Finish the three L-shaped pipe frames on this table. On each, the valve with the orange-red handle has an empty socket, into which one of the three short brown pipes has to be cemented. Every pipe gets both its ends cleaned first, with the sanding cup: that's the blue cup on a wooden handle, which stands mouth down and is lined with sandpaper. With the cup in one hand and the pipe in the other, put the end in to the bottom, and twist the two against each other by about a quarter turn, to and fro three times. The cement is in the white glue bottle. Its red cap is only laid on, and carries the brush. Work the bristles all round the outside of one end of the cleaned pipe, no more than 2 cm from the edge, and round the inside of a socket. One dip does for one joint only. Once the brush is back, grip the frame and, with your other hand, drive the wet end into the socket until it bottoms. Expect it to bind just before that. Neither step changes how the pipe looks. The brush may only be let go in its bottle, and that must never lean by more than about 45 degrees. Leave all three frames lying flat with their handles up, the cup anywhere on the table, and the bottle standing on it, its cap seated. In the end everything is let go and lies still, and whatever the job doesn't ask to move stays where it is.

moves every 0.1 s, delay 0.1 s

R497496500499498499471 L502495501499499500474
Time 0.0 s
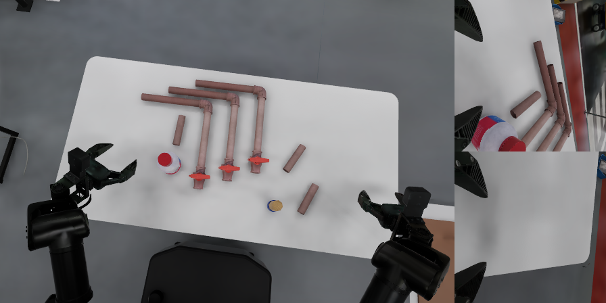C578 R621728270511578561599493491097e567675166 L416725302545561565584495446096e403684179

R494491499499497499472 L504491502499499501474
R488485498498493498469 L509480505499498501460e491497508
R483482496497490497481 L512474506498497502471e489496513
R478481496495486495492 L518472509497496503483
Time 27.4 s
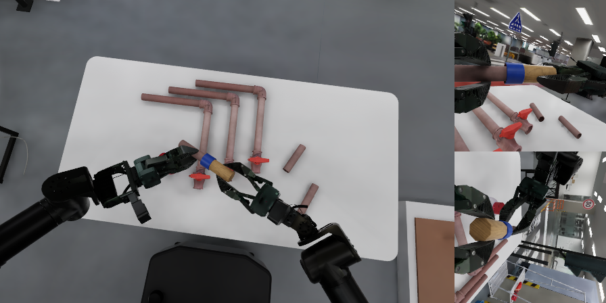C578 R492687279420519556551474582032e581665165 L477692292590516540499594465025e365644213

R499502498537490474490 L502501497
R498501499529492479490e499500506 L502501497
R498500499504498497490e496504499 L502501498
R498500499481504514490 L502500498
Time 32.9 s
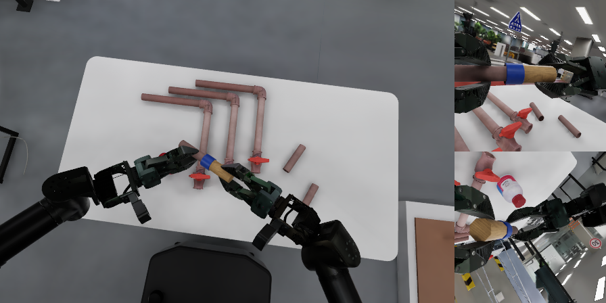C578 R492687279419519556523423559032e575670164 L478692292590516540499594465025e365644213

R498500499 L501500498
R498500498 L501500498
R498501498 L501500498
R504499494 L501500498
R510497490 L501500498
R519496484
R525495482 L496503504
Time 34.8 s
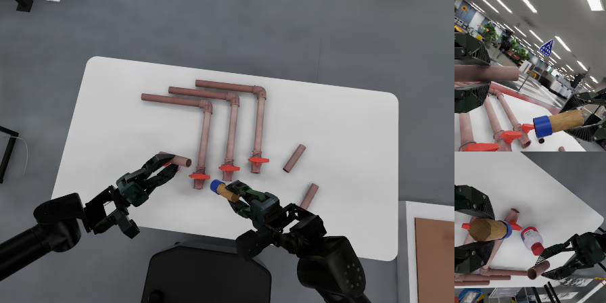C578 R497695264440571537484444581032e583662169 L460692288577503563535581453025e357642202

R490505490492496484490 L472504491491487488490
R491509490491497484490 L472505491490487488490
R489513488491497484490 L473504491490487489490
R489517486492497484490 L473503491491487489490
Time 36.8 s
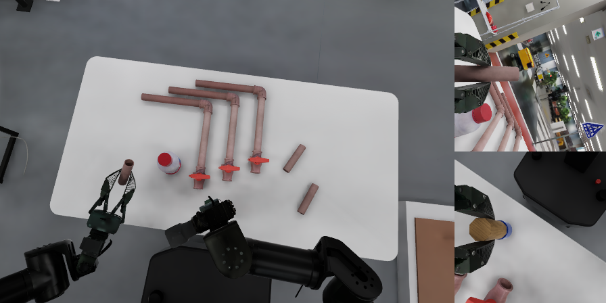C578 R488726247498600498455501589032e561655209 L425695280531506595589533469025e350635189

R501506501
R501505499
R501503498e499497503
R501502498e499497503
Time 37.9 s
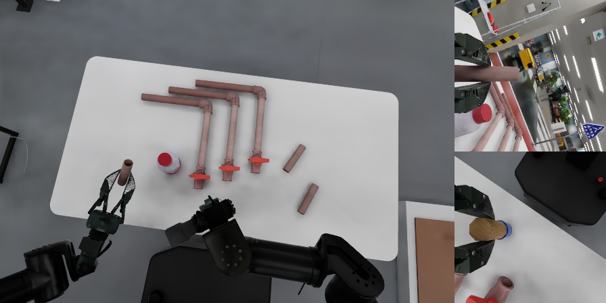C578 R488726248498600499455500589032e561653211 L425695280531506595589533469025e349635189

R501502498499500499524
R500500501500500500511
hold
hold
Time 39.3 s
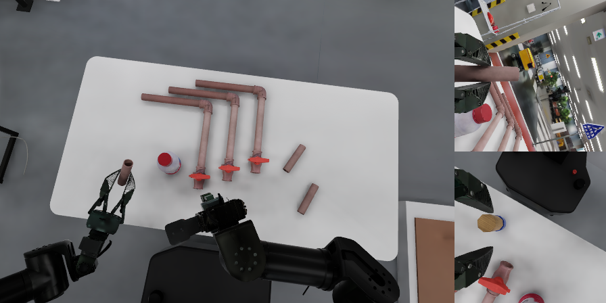C578 R483713250480598501467492594057e565652209 L425695280531506595589533469025e349635189

R487494516500511516505
R487494516500511516500
R488494518500512516500
R488495517500512517500
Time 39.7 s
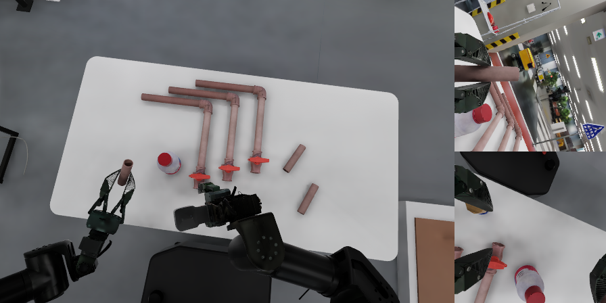C578 R477709258459591507484485598062e566658202 L425695280531506595589533469025e349635189

R487494517500511517500
R487495516500511517500
R486494517501511517505
R487495516500511516505
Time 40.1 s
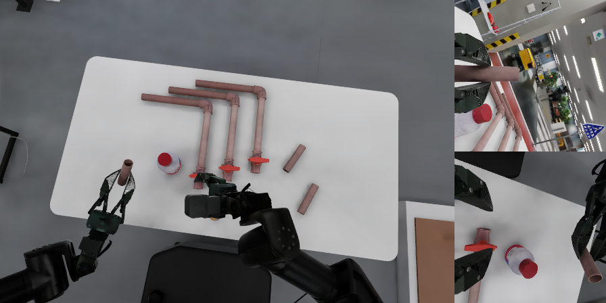C578 R472706265440578517503481598063e564666194 L425695280531506595589533469025e349635189

R487495516500511516500
R487496517500511517500
R487500516499511517500
R487503515499512517500
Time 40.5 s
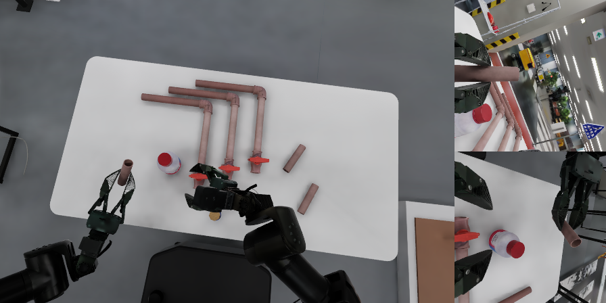C578 R466704273427562528523483596067e559674185 L425695280531506595589533469025e349635189

R486507514500511517500
R487511513500511516500
R489513512499510515500
R490511510499508513500
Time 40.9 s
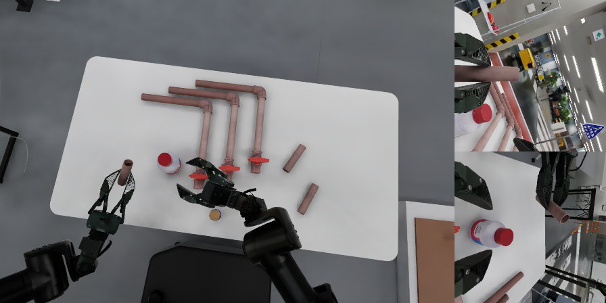C578 R461705280420543541540489591067e551680177 L425695280531506595589533469025e349635189

R493510509499507510500
R496506504499504506500e501500498
R496505503499503505500e506499501
R497505504501503504500
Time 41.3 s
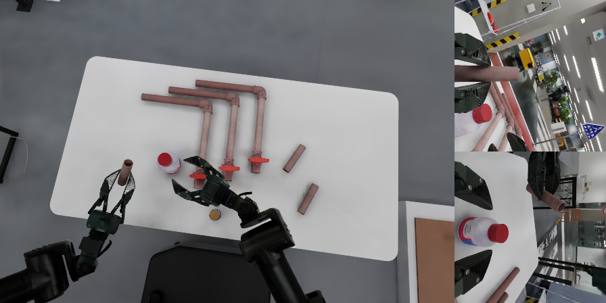C578 R458708283418533548549495587067e546682173 L425695280531506595589533469025e349635189

R495506504500504504500
R495506503499504505500
R497504502500502504500e504499502
R498505502500502504500e507498504
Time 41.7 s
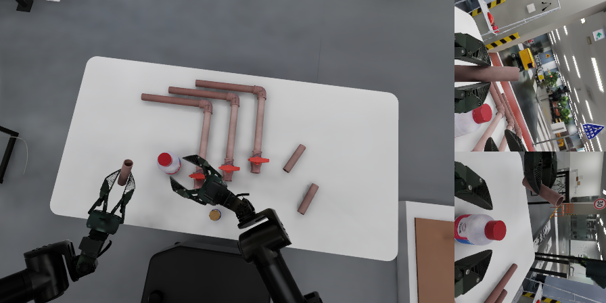C578 R456709285419527552554498584067e545682173 L425695280531506595589533469025e349635189

R498505503500502503500
R497504501
R498501500
hold
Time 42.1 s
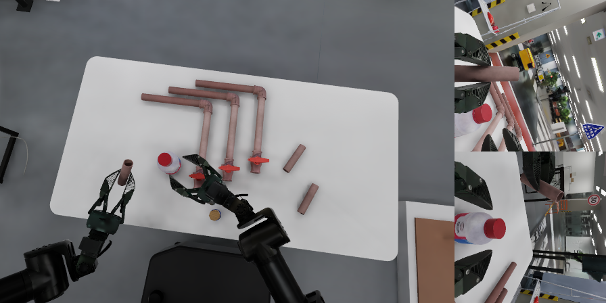C578 R456710286419524554556500583067e545682174 L425695280531506595589533469025e349635189

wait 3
R495504502
R491507505
R486508508
R486507510e497496518
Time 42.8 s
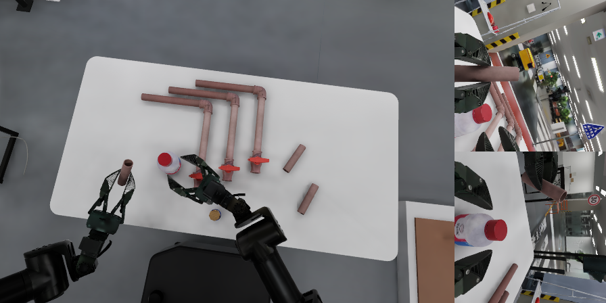C578 R453712287419524554556501583067e544682175 L425695280531506595589533469025e349635189

R487507509e500495518
R493505506
R494503505500500499495
R493501506501500500495
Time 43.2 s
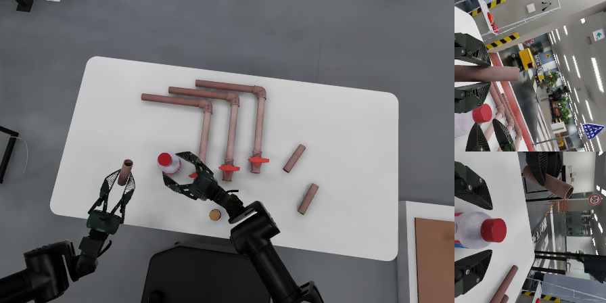C578 R449715290419524554556501583066e543681181 L425695280531506595589533469025e349635189

R493501506e502495513
R494502505e505494514
R497502504
R496501504
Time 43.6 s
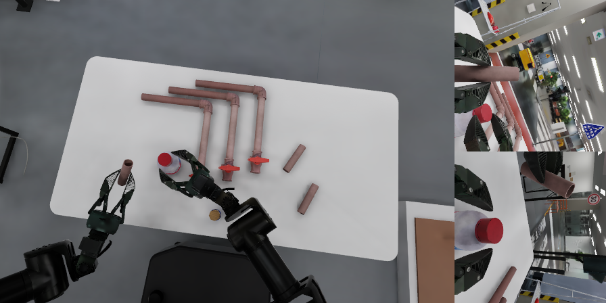C578 R446716291419524554556500583063e542679184 L425695280531506595589533469025e349635189

R495500505
R496498504500500500460e502496508
R499499502500500500460e504497506
R501500501501500499460
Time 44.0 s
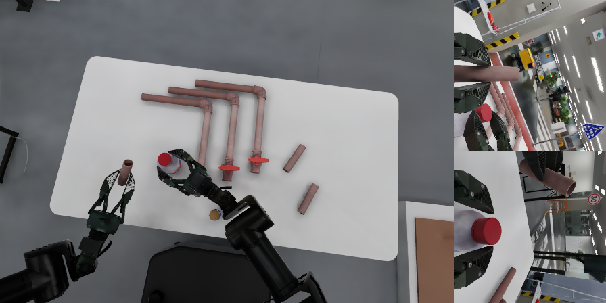C578 R444716293419524554556501583049e542679186 L425695280531506595589533469025e349635189

R501500501500500499460
R501500501500500499460
R502500501500500500460
hold
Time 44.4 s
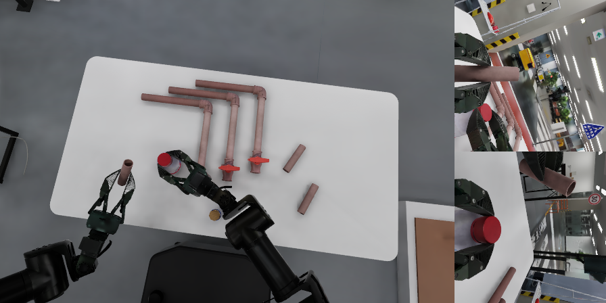C578 R444716293419524554556500583042e542678187 L425695280531506595589533469025e349635189

hold
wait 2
R500494500
R500488500
R500473501
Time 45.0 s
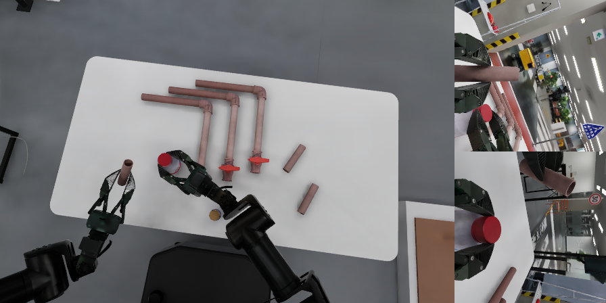C578 R445715293419525554556501583042e543678187 L425695280531506595589533469025e349635189

R500463501e516494505
R499449501501500501490e518492508
R499444500500500501490
R498443500497502505490
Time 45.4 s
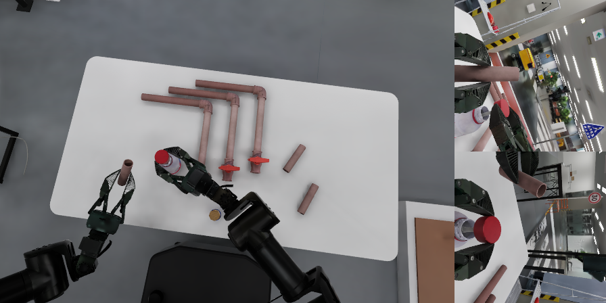C578 R445701292420525554556502583042e548676188 L425695280531506595589533469025e349635189

R499446502495503507490
R498454501492505509490
R497458501491506510490
R495466498489506511490
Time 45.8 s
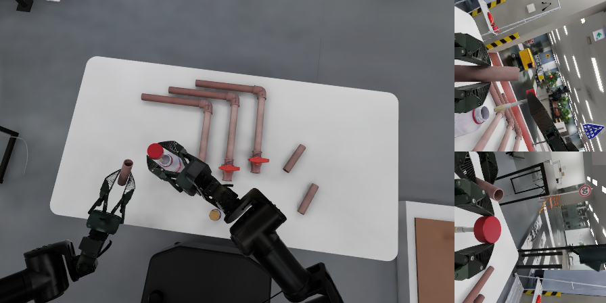C578 R445683293421524556560516578042e548675190 L425695280531506595589533469025e349635189

R496471498488507512490e491502501
R496473499488507513490e492501501
R497476499488506511490
R496476499489506511490
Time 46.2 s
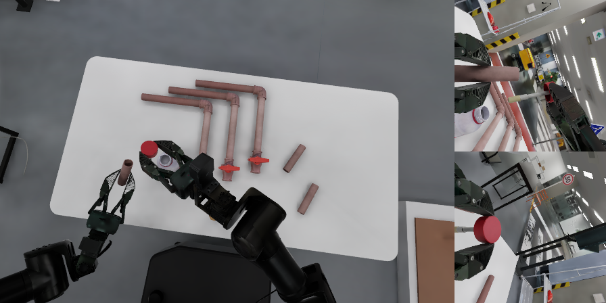C578 R444673292423522560563539567042e544677190 L425695280531506595589533469025e349635189

R494477497489506511490
R494485497491505509490e496501500
R494488497493504508490e505498502
R497499497496502503490
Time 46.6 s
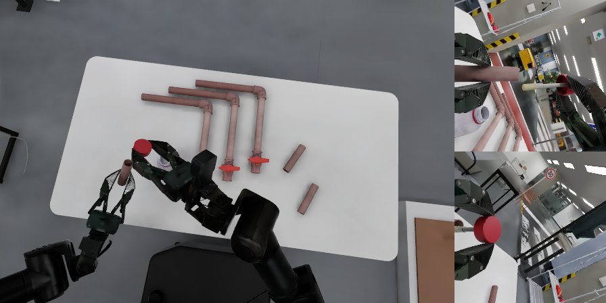C578 R442665291425520563562556555042e539678189 L425695280531506595589533469025e349635189

R496501497
R498501498
Re507498502
Re507498503
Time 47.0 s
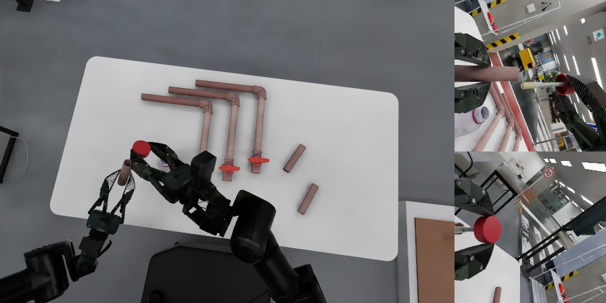C578 R441666290425521563561559553042e540678189 L425695280531506595589533469025e349635189

hold
hold
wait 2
R498503499
R497506496
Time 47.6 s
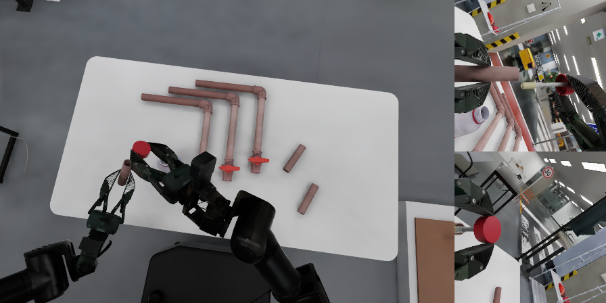C578 R441666290425521563561559553042e542677189 L425695280531506595589533469025e349635189

R496510495
R495512496e513497500
R494510502e513494507
R495509506
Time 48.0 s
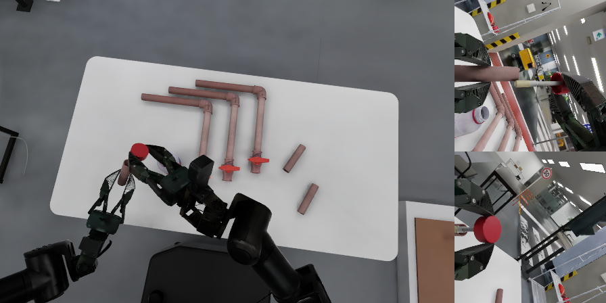C578 R439669290425520564561559553042e543677189 L425695280531506595589533469025e349635189

R500505506
R504504505
R501502506e510494507
R497501507e508492511
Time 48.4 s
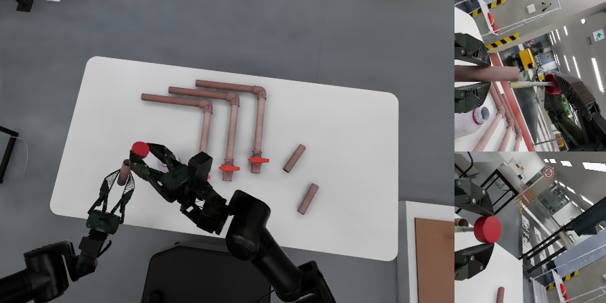C578 R439671292425520563561559553042e545676191 L425695280531506595589533469025e349635189

R497502507
R499503508
R497500506
R493497503e502494508
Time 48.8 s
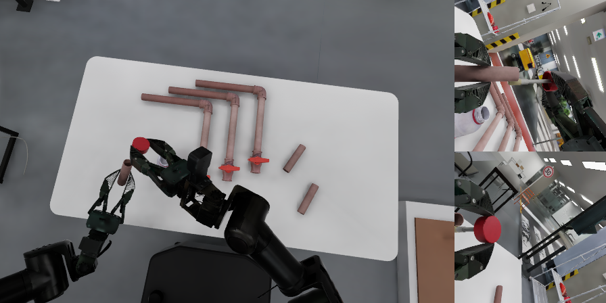C578 R438672295425521563561559553042e546673195 L425695280531506595589533469025e349635189

R492497504e503493510
R493500506
R493498502
R493495497
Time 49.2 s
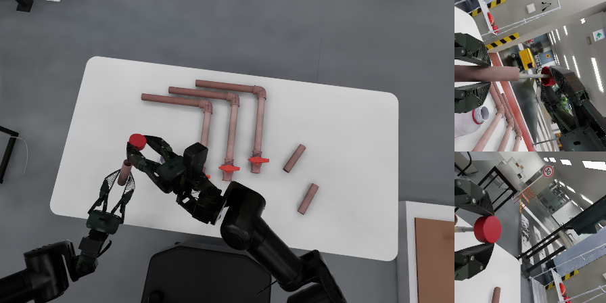C578 R436672297425521563561559553042e546671198 L425695280531506595589533469025e349635189

R492495499e502495507
R489495501e502492510
R492495497
R496495493
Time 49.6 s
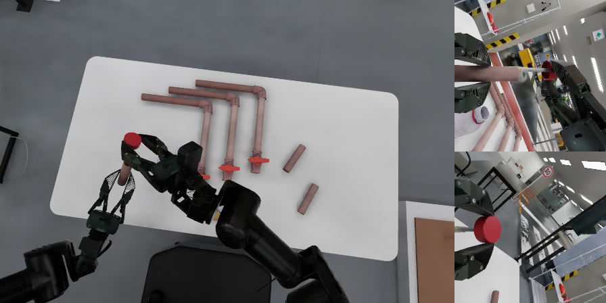C578 R433670297426521564561559553042e545670200 L425695280531506595589533469025e349635189

R495494493
R491494494
R494496492e506496504
R500497490e512495502
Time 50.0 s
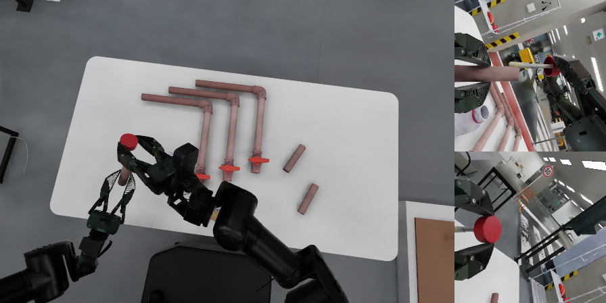C578 R431668295426520564561559553042e545670201 L425695280531506595589533469025e349635189

R502497492
R498496493
R501499494
R505502494
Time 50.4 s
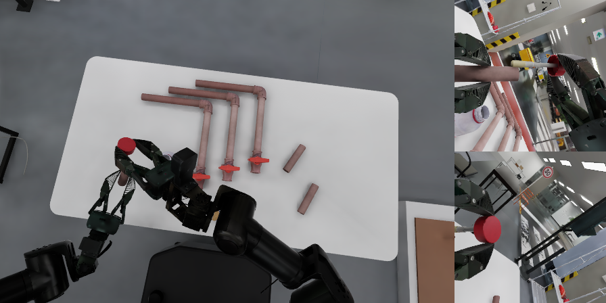C578 R431666293425520564561559553042e548669201 L425695280531506595589533469025e349635189

R506502492
R504500491e512497498
R506502495e512496500
R507504498
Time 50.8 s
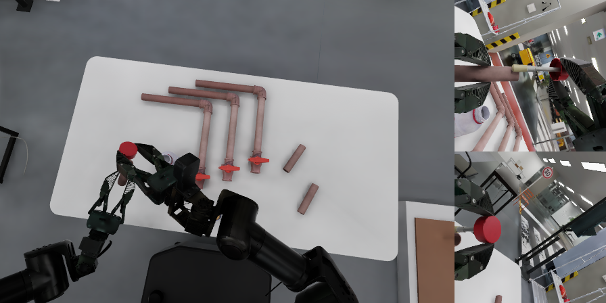C578 R433667290425520563561559553042e551669200 L425695280531506595589533469025e349635189

R508503497
R509502495
R508505499
R506506505
